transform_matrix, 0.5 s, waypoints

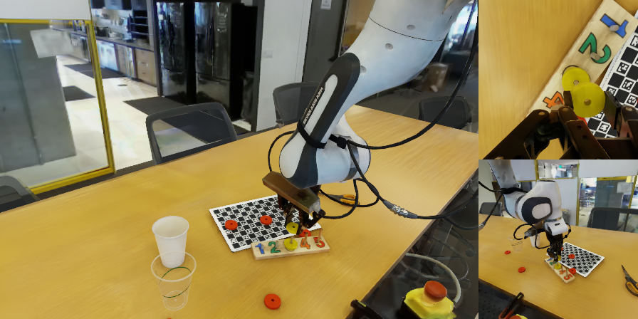R 442 -167 82, 12 -3 -99, 99 -3 12, 37. Camera 105 450 593, 60 -68 -42, -74 -68 4
matrix: 0.037 0.993 0.116 0.442 0.999 -0.034 -0.026 -0.167 -0.022 0.117 -0.993 0.082; gripper: 0.037

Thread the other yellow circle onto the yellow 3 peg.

matrix: 0.041 0.992 0.120 0.438 0.999 -0.038 -0.022 -0.166 -0.017 0.121 -0.992 0.069; gripper: 0.000
